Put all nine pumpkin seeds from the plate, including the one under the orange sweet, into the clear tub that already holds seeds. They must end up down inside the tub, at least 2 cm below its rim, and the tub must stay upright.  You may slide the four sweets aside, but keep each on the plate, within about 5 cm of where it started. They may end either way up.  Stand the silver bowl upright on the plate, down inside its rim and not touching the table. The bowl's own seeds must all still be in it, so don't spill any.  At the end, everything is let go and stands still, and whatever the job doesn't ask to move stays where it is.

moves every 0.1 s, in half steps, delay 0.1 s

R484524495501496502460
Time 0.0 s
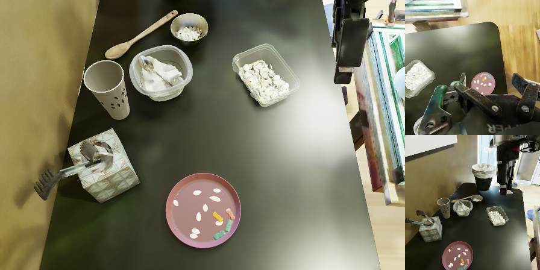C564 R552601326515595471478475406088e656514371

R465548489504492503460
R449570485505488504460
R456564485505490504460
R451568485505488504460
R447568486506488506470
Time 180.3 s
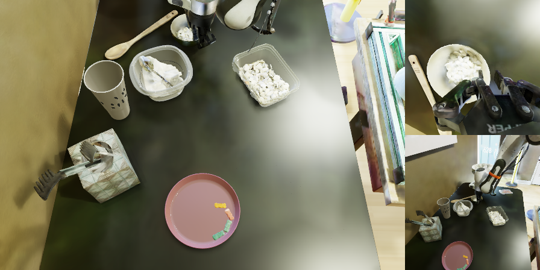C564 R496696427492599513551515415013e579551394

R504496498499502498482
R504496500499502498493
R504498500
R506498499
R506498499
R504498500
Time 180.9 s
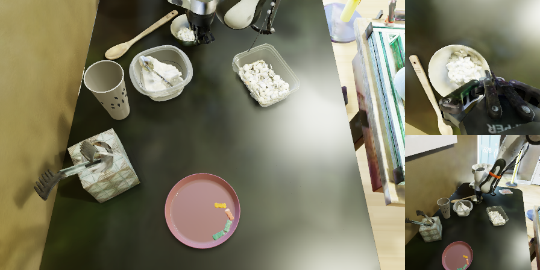C564 R496696427493599513550515415005e580551394

R504498498
hold
hold
hold
hold
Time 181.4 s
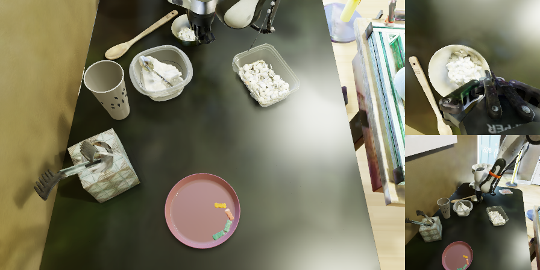C564 R497696427494599513550514415005e581549394

R499450498
R500402500
R501358497
R504332495
R512340459
R518360424
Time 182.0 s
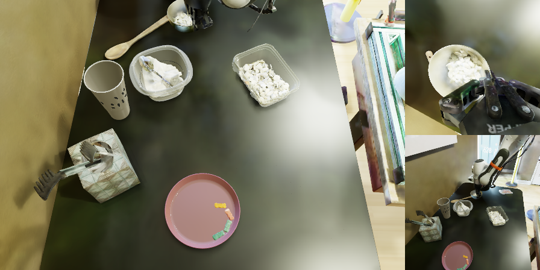C564 R495671426493599514550515415005e589539390

R520414398
R519458388
R517490389
R513506418
R509508425
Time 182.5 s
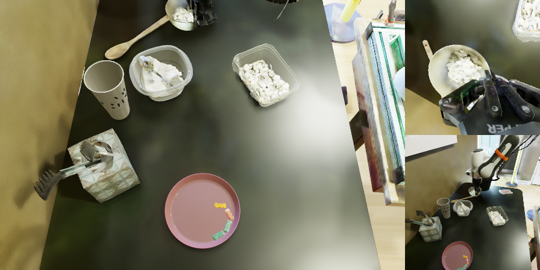C564 R497663408494599513550514415005e596530384

R505504425
R503500417
R501498429
R500498425
R499498423
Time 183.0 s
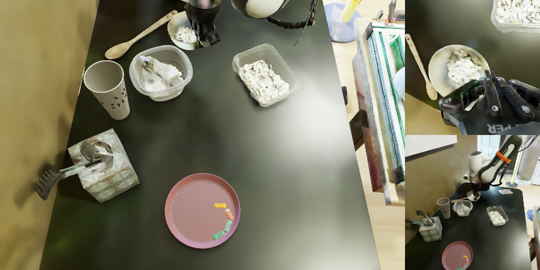C564 R499664393495599512550513414005e597529379

R500500416
R499500430
R500500428
R500498425
R500498416
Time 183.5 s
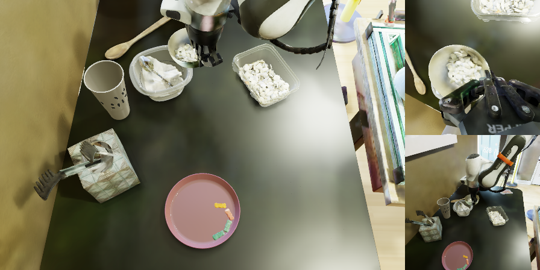C564 R499664378495599512550513414005e597529375

R499498430
R500498425
R500498425
R500500416
R499500430
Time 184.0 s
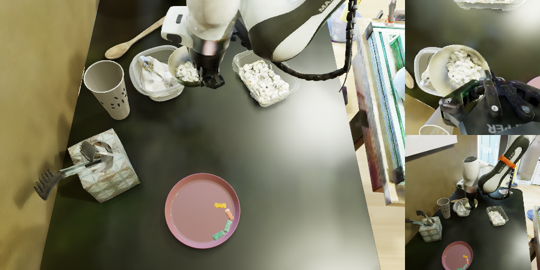C564 R500664363494599512550513414005e597529370

R497500427
R495502423
R493504415
R489504429
R486508423
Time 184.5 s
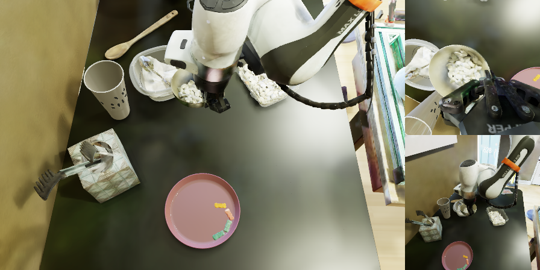C564 R503664348494599512550513414005e598529366

R482514421
R482520412
R481522426
R481528422
R479532418
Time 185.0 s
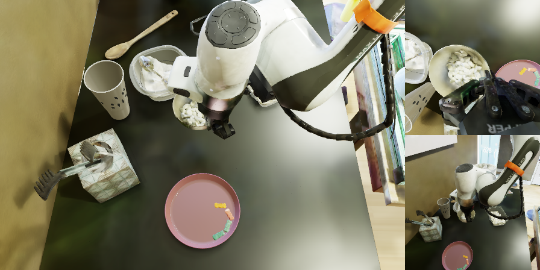C564 R504665334494599512550514415005e597530361

R478536409
R477534424
R477536419
R478536417
R478538409
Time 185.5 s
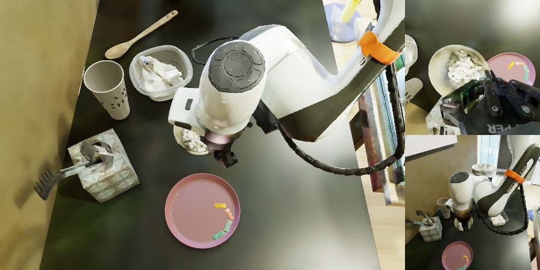C564 R505669318494599512550514414005e593534355

R479534423
R479536418
R480538416
R479540407
R480536420
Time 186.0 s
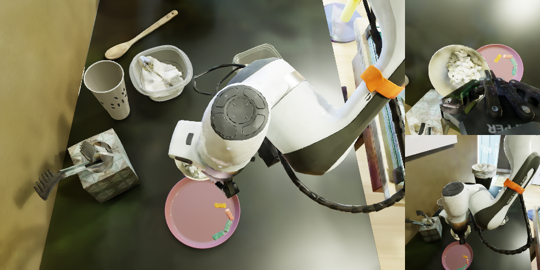C564 R506673304494599512550514414005e590539349

R480548420
R479558423
R480566420
R479562432
R480568445
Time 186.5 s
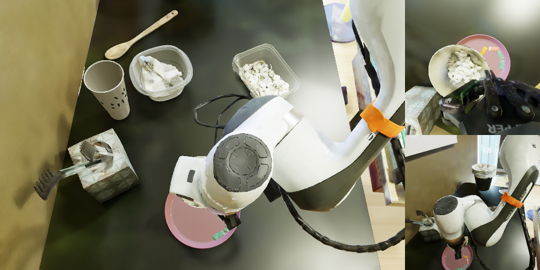C564 R506679292494599512550513414005e588545343

R478566460
R476564472
R476560477
R478554480
R478546480
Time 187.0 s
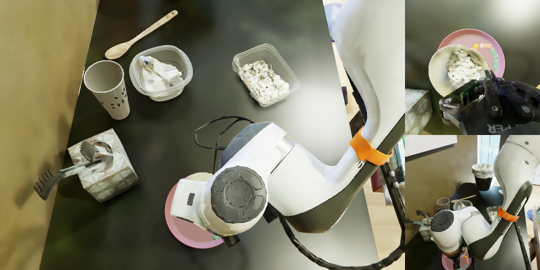C564 R506687287495599512550513414005e584551339

R479542482
R479538482501498506496
R479538482501498506496
R479540482501498506496
R478536485
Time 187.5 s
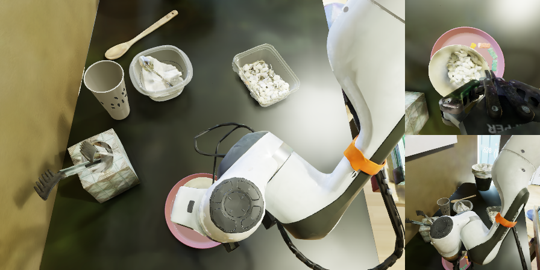C564 R506691286495599513550514415005e583555338

R477532487
R478526489
R478522489
R482520492
R489514492
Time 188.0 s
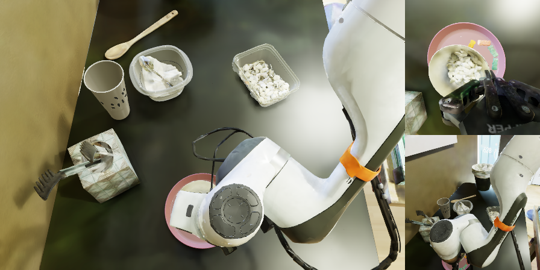C564 R504693285493599513550515415005e582557336

R493508495
hold
hold
R502498504
R504498503
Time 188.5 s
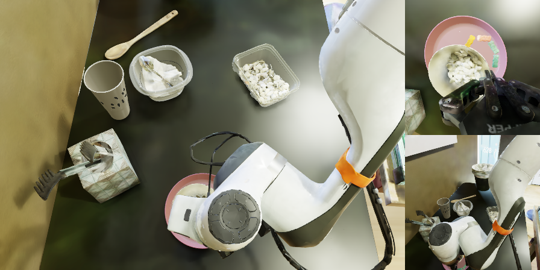C564 R503694284492599513550515415005e582559335

R504498503
R504498503
R504498503
R504498503
R504498503
R504498503
R504498503499500498540
R504498503499500498540
R504498503499500498538
R504498503499500498528
R508466498499500498518
